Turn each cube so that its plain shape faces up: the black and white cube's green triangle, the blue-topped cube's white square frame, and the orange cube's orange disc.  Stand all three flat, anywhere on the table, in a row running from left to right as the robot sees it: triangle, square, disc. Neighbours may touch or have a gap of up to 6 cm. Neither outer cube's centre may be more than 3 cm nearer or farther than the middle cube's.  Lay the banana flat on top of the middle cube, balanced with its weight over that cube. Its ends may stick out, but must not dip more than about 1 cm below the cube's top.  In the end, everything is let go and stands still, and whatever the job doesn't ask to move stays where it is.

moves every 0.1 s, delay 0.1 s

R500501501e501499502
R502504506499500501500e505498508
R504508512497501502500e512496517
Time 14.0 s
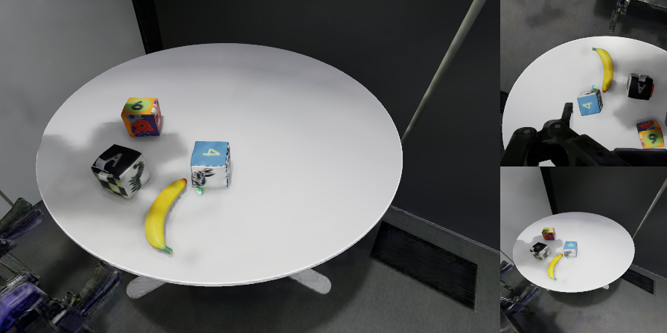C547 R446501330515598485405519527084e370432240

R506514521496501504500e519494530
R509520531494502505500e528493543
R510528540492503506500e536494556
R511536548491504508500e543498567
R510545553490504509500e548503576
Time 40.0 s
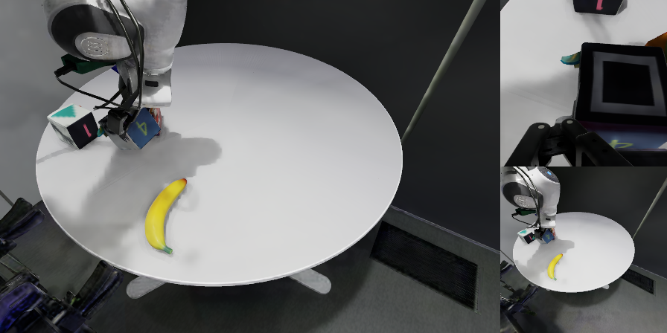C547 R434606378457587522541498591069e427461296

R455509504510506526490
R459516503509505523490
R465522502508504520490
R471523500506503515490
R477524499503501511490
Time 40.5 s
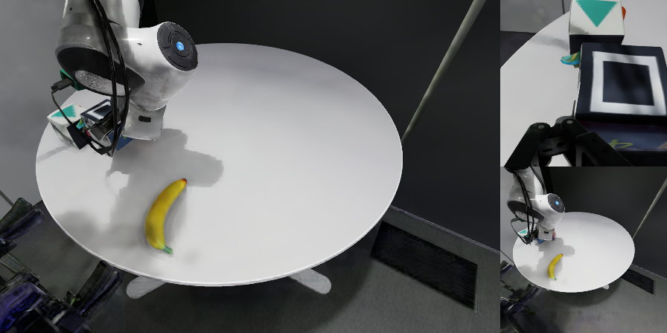C547 R422610382438569538550498587069e438470292

R482523497501500508490
R485520496500499506490
R486518496500499505490
R486516494499498504490
R487513493499498503490
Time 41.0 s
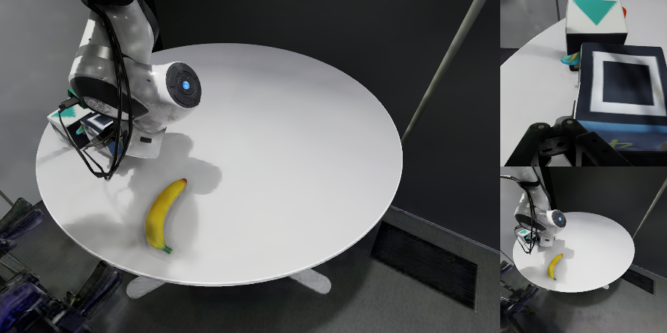C547 R419616383434563542552498585069e444478291

R488513492499498503490
R489514491498498502490
R489513491498498502490
R489512490498498502515
R490511489498498501515
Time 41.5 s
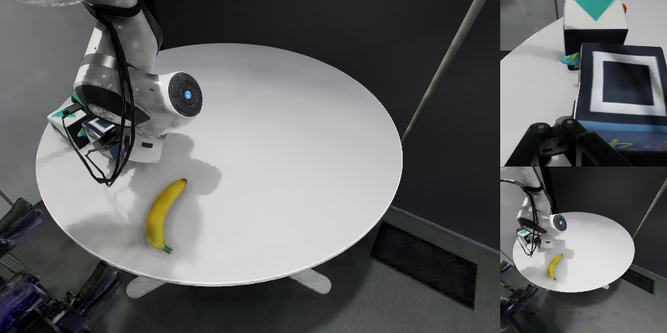C547 R419618384434561543553498585069e445481292

R490510489497498501515
R490509489497498501510
R490508489497498501500
R490508489497498501500
R490508488497498501500
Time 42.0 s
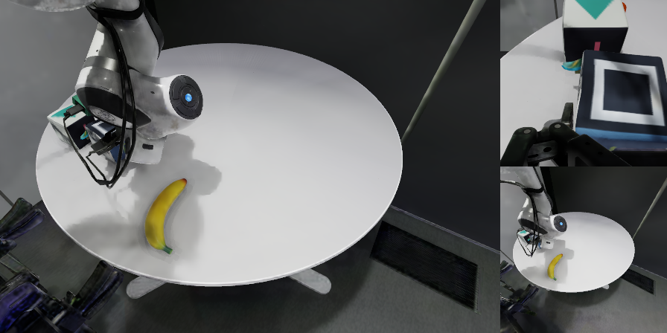C547 R419619384433561543553498585084e445482292

R490508489497498501500
R492506490497498500500
R494503493
R496499496
R499497498
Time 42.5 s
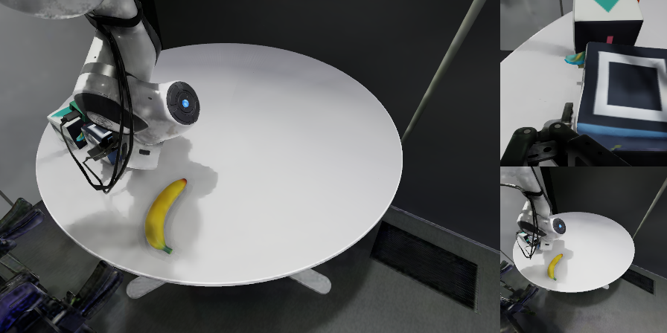C547 R416622382432561541552500586084e445483293

R501496498
R502496498
R502496498
R501497499
R500498499
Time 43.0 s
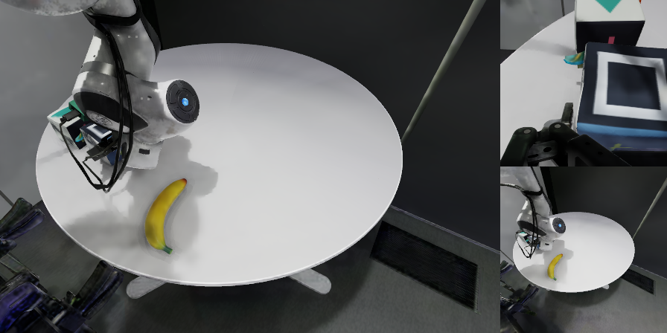C547 R416621381432562540551500586084e444483293

hold
hold
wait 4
R501493500
R502485499
R504470498
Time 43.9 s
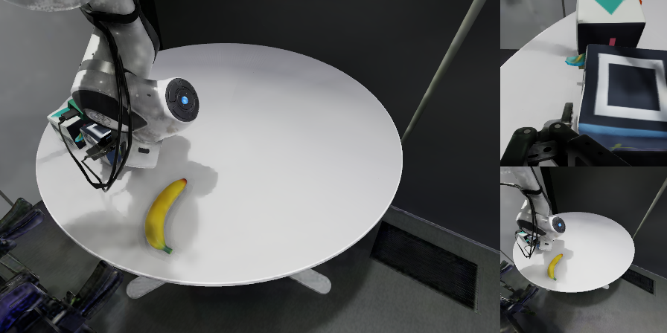C547 R416620381432562540551500586084e444481293

R506457496
R507451496499501499500
R508449496499502498500
R506462500496506494500
R505476504494509491500
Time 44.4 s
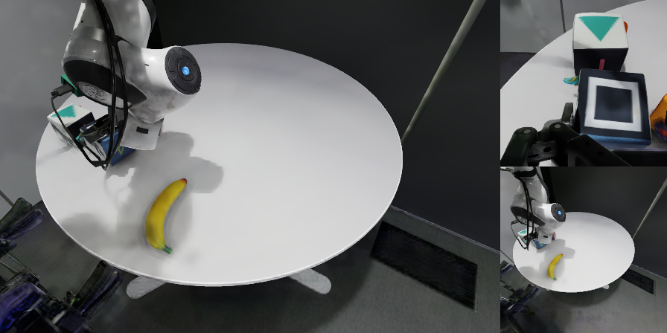C547 R419607382434563540552500585084e439471291

R504490509490512486500
R504500514487514483500
R504503518485515482500
R505503519484516481500
R508503519484517482500
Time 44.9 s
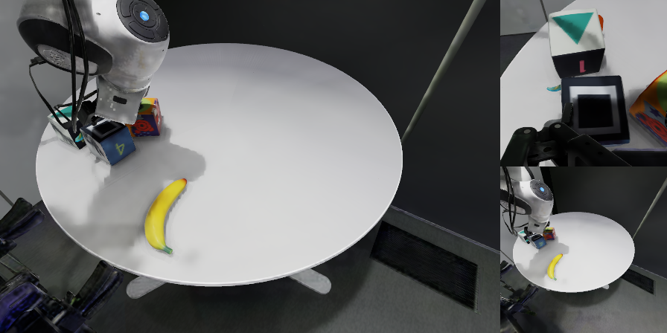C547 R421604386451578540565502576084e429462295

R511502518484517482500
R512503517483516483500
R513503518482516483500
R513504521482516484500
R513505523482516485500
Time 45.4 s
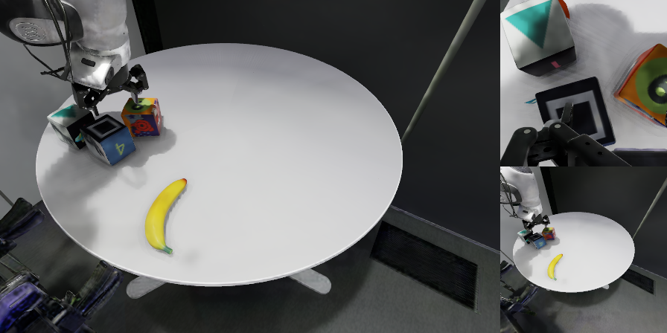C547 R423604393476593528580503560084e410458307

R512508522481515486500
R512511521479515488500
R514514521478515489500
R516519522478515489500
R518522522477514489500
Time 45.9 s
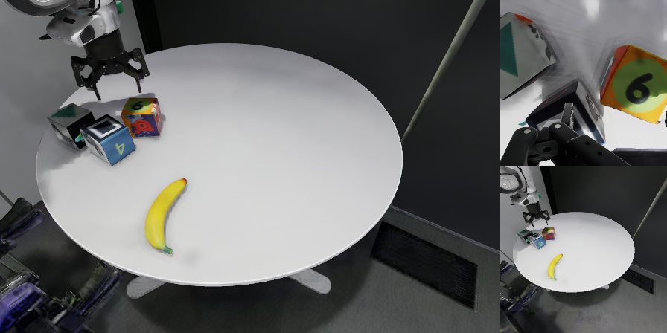C547 R424601399493599511591502542084e391458315

R519524523476514489500
R517524518482509491500
R517525518483507492500
R517525514484507493500
R517523513484507494500
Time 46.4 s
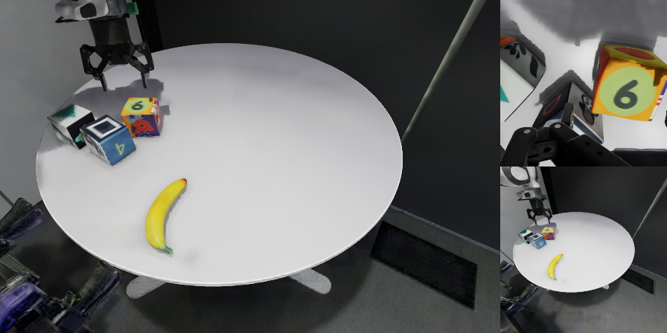C547 R426602405500599486597503522084e384471325

R515522512488504494500
R514522511489503495500
R513522509488503495500
R514522509487504496500
R514522508489502496500
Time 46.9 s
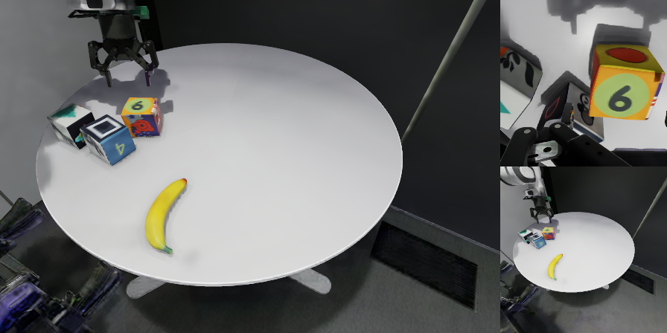C547 R427602409501596472599503513084e384482330

R516523508491502496500e510554514
R516523506492501497500e509553512
R512523504494500498500
R508524504496499498500
R505524502497499499500
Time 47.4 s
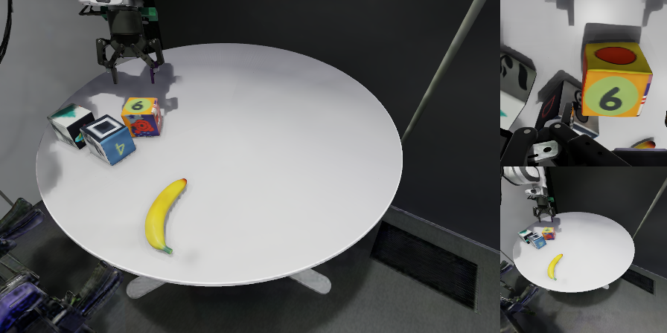C547 R430602411502593464600501508084e386492333

R504522500
R504521498
R504521498
R504519497
R503515498
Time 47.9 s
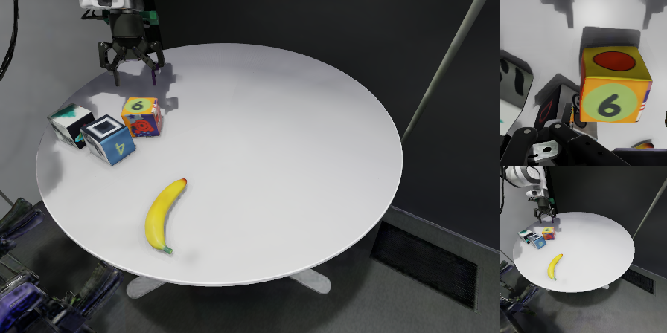C547 R430605412503593463600500509084e386496334

R503508499
R501502501
R499497501
R498496501
R497497500
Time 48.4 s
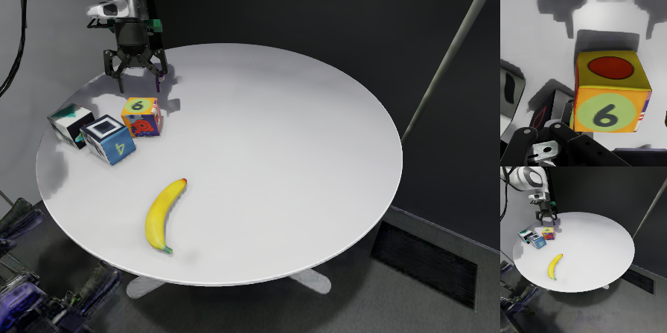C547 R432608412504592462600500509084e388500335

R497498499
R497499498
R498499498
R499498498
R500498498
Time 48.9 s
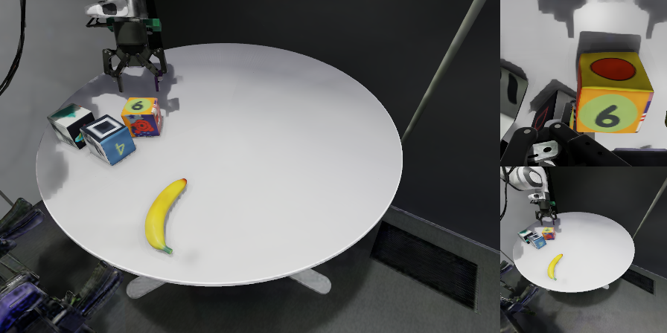C547 R431608412503593462600500509084e388500335

R500498498
R500498498
R499499497
R499500497
R500500498
hold
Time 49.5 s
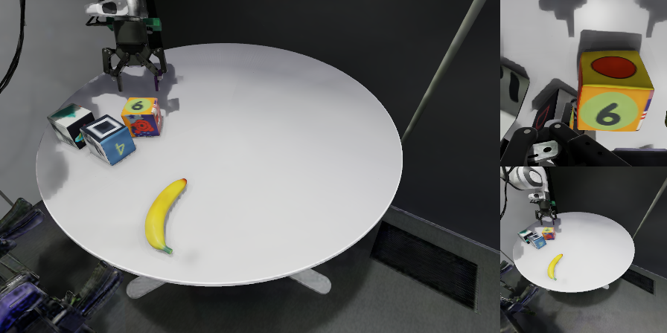C547 R431608412502593462600501509084e388499335

R502503500
R503507500
R503510499
R503513498
R504516498
